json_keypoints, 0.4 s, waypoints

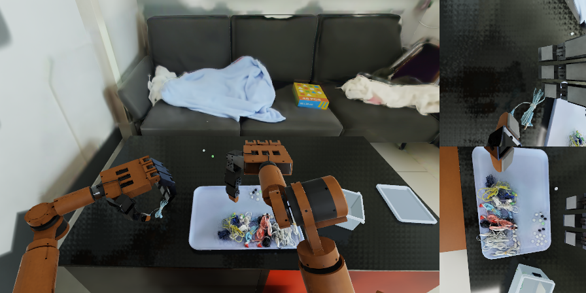R 521 -84 161, -37 17 -91, -46 82 34, 114, tips -129 -30 147, -227 -163 110, -204 -195 108, -176 -221 95. L 540 238 50, -7 7 -100, 98 -20 -8, 69, tips -132 53 134, -166 136 126, -138 160 125, -109 182 117. Base. Camera 86 0 668, 79 -1 -61, -1 -100 0
{"right": {"points": [566.0, -103.8, 270.6, 552.1, -139.0, 138.5, 490.5, -28.9, 183.6], "thumb": [-129.4, -29.9, 147.2], "index": [-227.1, -162.7, 110.5], "middle": [-203.5, -194.8, 108.4], "ring": [-176.0, -220.9, 95.3]}, "left": {"points": [548.3, 229.9, 169.5, 583.1, 228.9, 46.4, 496.5, 246.8, 53.8], "thumb": [-131.6, 53.3, 134.2], "index": [-166.2, 135.8, 125.8], "middle": [-137.9, 160.5, 125.5], "ring": [-109.0, 182.4, 116.5]}, "base": [0.0, 0.0, 0.000]}

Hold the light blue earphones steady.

{"right": {"points": [569.6, -97.4, 262.9, 553.1, -131.9, 130.9, 497.0, -19.0, 176.4], "thumb": [-129.0, -29.8, 147.3], "index": [-226.5, -162.3, 111.1], "middle": [-203.1, -194.6, 108.8], "ring": [-175.1, -220.3, 96.0]}, "left": {"points": [542.9, 224.7, 178.7, 577.5, 233.3, 56.0, 490.3, 227.0, 62.3], "thumb": [-131.2, 52.5, 134.9], "index": [-166.9, 136.3, 125.3], "middle": [-137.8, 160.4, 125.6], "ring": [-109.2, 182.6, 116.5]}, "base": [0.3, 0.2, -0.003]}
